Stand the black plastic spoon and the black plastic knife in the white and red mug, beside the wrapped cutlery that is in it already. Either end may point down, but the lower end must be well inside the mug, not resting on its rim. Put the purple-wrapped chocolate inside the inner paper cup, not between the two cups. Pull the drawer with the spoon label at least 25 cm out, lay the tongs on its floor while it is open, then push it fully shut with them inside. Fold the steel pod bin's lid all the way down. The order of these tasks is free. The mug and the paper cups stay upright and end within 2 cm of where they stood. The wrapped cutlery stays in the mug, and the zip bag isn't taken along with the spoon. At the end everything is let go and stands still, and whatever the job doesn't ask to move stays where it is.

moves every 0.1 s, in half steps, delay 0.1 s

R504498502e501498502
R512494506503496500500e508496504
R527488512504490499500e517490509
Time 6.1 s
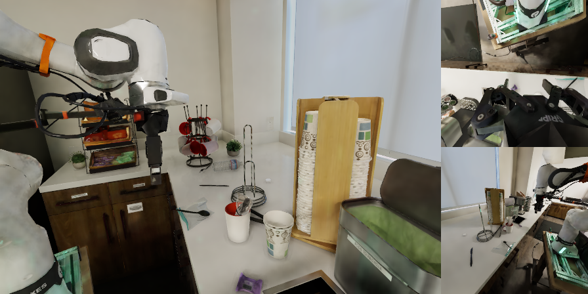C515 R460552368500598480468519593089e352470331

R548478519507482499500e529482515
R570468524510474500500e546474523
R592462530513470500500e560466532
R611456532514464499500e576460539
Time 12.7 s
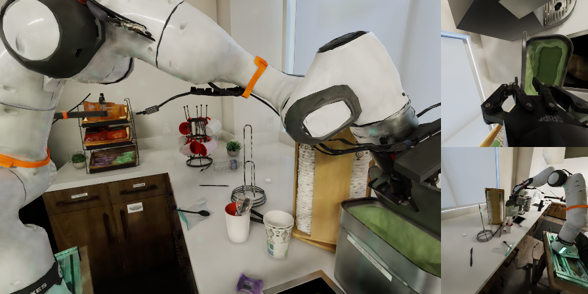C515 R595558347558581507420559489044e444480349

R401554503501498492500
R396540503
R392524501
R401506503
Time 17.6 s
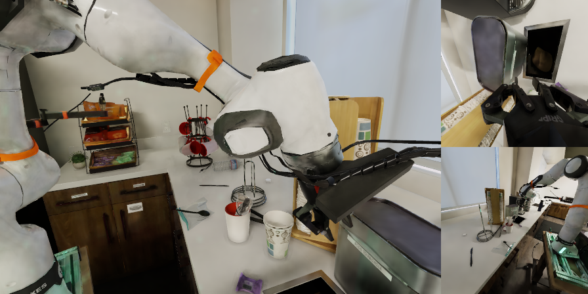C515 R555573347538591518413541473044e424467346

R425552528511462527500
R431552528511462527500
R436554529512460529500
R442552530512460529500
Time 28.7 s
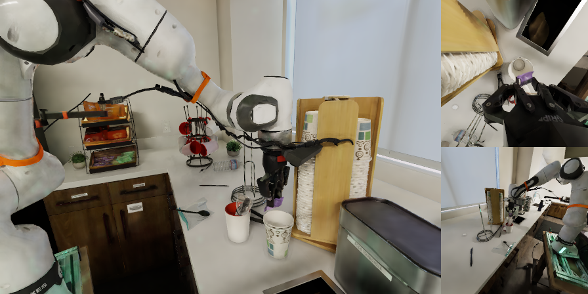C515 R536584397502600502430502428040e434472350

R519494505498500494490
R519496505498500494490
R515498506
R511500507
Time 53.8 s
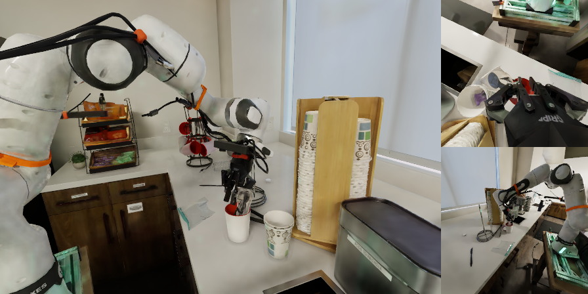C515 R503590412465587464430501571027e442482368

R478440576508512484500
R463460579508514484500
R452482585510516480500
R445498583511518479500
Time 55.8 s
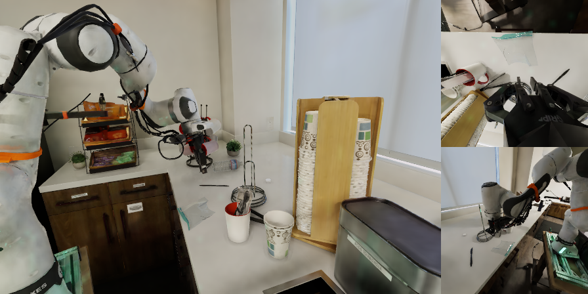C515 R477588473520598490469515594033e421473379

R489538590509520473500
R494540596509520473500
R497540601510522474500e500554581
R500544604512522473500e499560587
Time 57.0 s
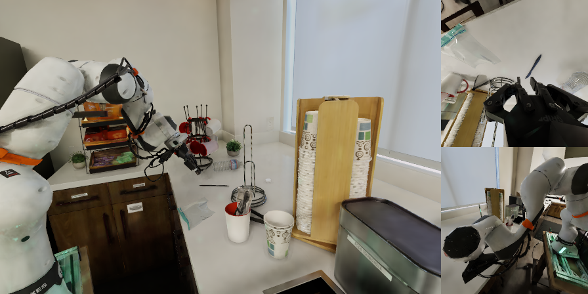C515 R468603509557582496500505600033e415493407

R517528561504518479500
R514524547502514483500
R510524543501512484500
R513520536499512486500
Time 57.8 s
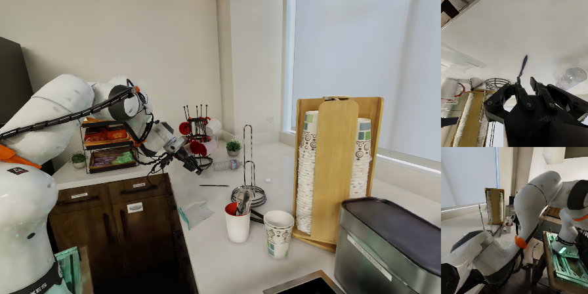C515 R468608520566575494508500600033e411505417

R510516523500510490500
R509516521500510490500
R509514515498508491500
R510512510497508492500
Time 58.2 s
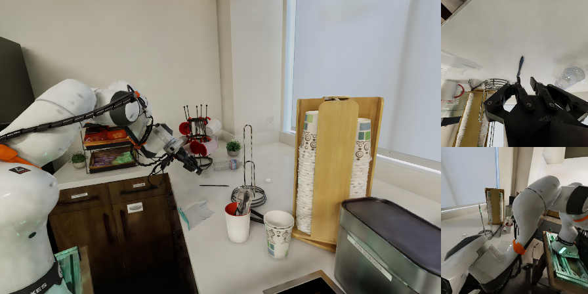C515 R468609523568573494510499599033e410509419

R511510504496506495500
R512508503496506495500
R513506500498506497500
R510506500496506495500
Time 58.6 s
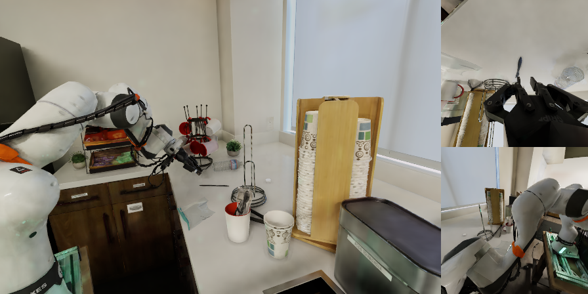C515 R468609524569572493511499599033e409512420

R508506501
R504506502
R501504504
R501500502
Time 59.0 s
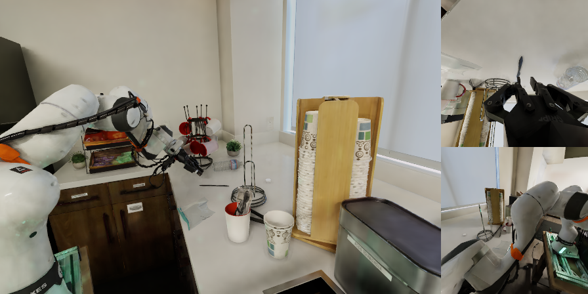C515 R469610524570571491513500599033e409514421

hold
R502496499
R500496497
hold
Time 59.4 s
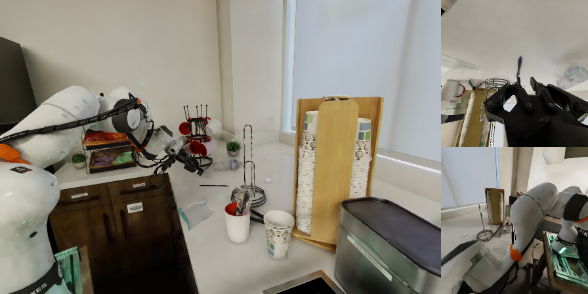C515 R470610524570570491514499599033e409515422

hold
R499498496
hold
hold
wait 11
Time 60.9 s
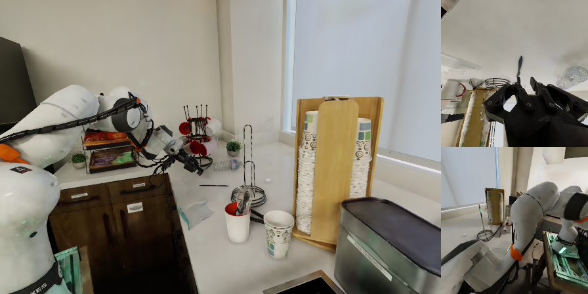C515 R469610524570570490514500599033e409514421

hold
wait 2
R512528496
R524554489500498503500
R529562488
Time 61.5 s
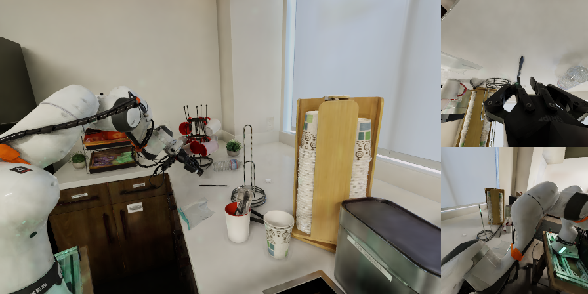C515 R470611523570570490514501599033e410514421

R528568494
R523568500
R513564507
R507560512
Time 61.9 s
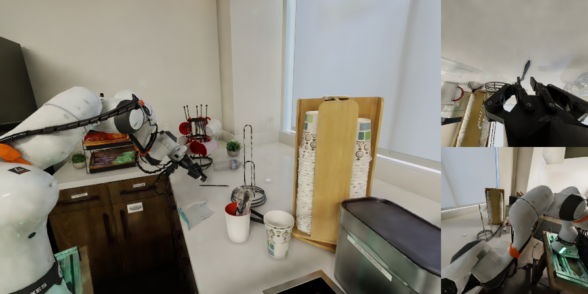C515 R474619519570571489513503599033e412516421

R504550515506500501500
R504544518507500499500
R504530522507502499468
R504522522507502499468
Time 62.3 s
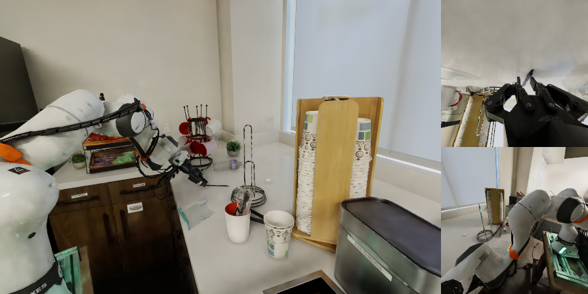C515 R474624518569571489512504599030e412519422

R504516522507502499472
R504516522507502499483
R504516522507502499493
R504516522507502499500
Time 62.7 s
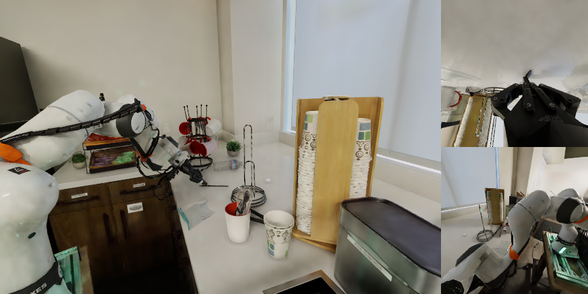C515 R474625519569571489512503599000e413519422

R505514519506502498500
R502514516
R500514510
R496514505
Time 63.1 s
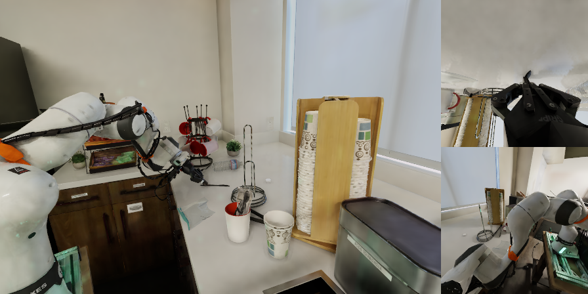C515 R475625521570571491513501599000e413521423

R496514501
R494514499
R493498498
R493482498
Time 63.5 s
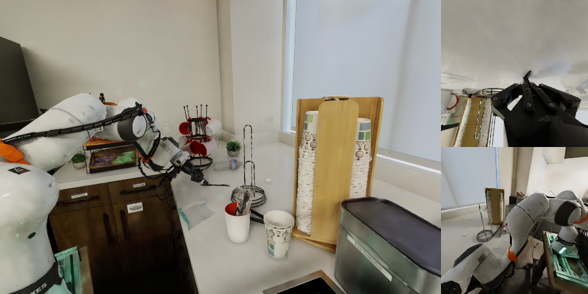C515 R476625521570571491513500599000e413522423

R493452498
R493424498
R494426495
R490438490
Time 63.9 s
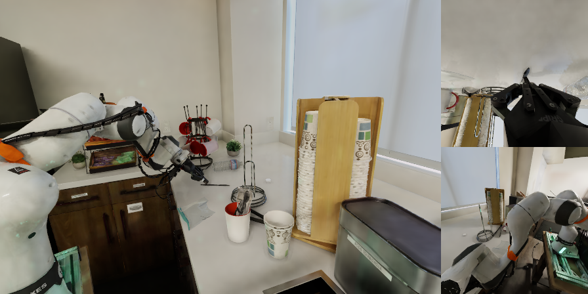C515 R476622523570571492513498599000e413521423

R488458481494500502500
R486476475492500503500
R485482474491500505500
R485484474492502503500
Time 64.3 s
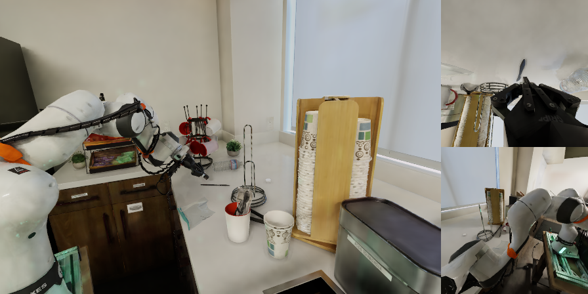C515 R477617524571570493512497599000e412518422

R488486479495502504500
R491492485
R497498490
R499504496
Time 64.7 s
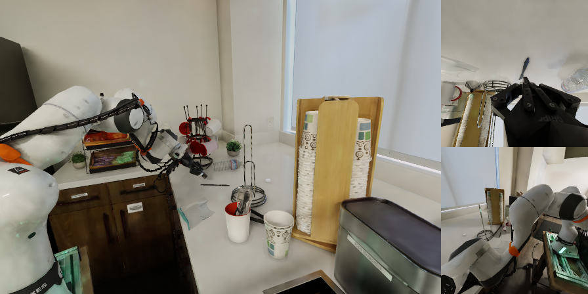C515 R475615521570571491513500599000e412515421

R503506500
R504506502
R504504505
R502504506
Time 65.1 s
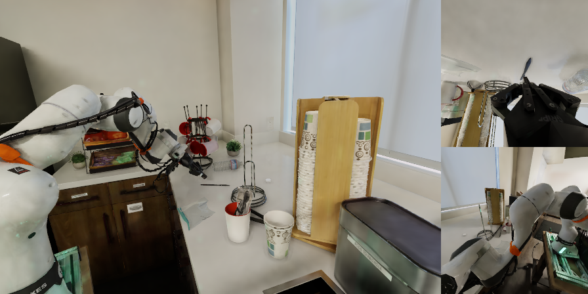C515 R475615520570571491513501599000e412514421

R502504506
R501504507
R501504507
R501504507
R501502507
R501502507
R502502506
R502502506
R502502506
R502504506
R502504506
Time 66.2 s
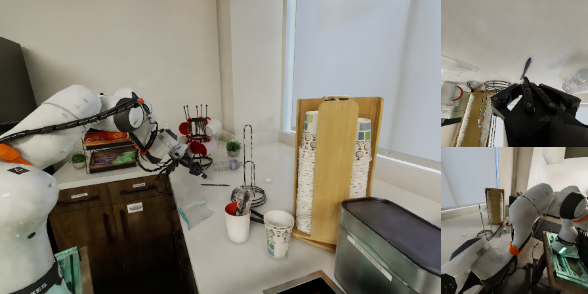C515 R475615521570571491513500599000e412514421

R501502504
hold
hold
hold
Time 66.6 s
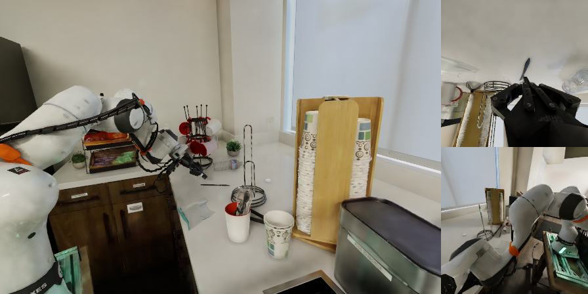C515 R475616521570571491513500599000e412515421

hold
hold
R504516505500500503519
R506530511501502504519
R507544512499502506528
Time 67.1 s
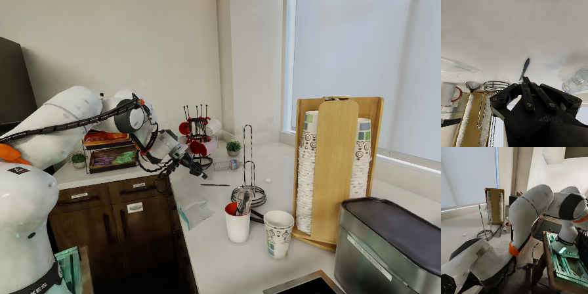C515 R475616521569571491513500599009e412516421

R508548514499502506518
R505542514498502504509
R504534512
R503526510
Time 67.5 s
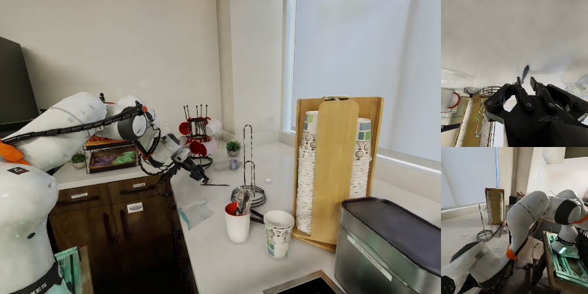C515 R476622522568573490515499599033e413521423

R502520506
R502516503
R501516502
R500516503
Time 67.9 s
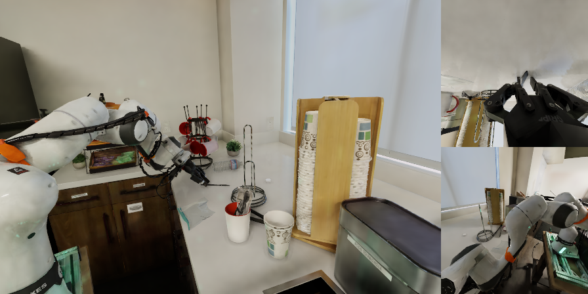C515 R477626523568573490516499599033e413525423

R500516500
R499516498
R499516498
R498516497
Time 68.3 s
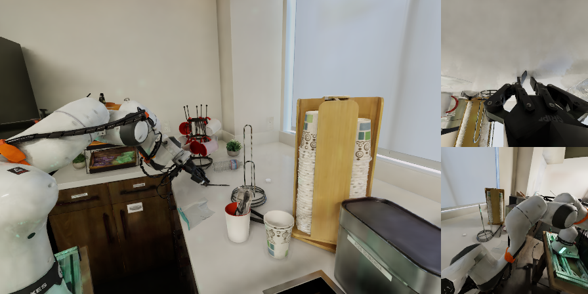C515 R477626524568573490516498599033e413526423

R498516497
R498516497
R498516497
R498516497
R498516497
R498516497498498501468
